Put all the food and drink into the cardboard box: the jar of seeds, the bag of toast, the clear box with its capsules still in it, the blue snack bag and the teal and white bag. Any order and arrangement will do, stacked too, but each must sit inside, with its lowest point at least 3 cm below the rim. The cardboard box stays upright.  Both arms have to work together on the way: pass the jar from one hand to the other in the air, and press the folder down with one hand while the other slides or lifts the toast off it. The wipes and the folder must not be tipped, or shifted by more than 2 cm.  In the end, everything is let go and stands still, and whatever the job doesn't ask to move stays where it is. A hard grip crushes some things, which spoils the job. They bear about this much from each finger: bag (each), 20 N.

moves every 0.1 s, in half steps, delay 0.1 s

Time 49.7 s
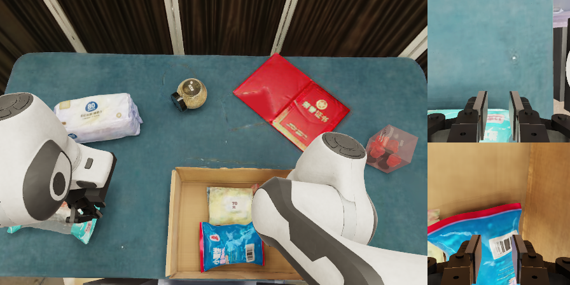C570 R535685259481592466500465406025e561548194 L436673273506596473491473404019e442552187

R327434522511510496500 L351516519504506502500
R312466522506510496500 L352514521502506501500
R309488525506510496500 L352514526500506500500
R305498534505510498500 L350514525498504499500
R301506537503510499500 L349516527498504499500
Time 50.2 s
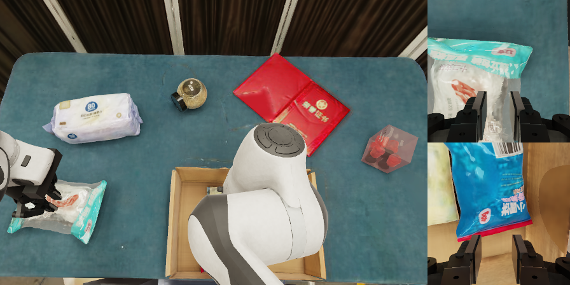C570 R506674262483595475495474404025e561549188 L410673278507597478489479403019e441550195

R296508539503512499500 L349518527498506499500
R292510539500512500500 L347518526498506499500
R290510538500512500500 L347520526498506499505
R290510538500512500500 L347520526498506499505
R291516541503512499500 L348526524498508499505
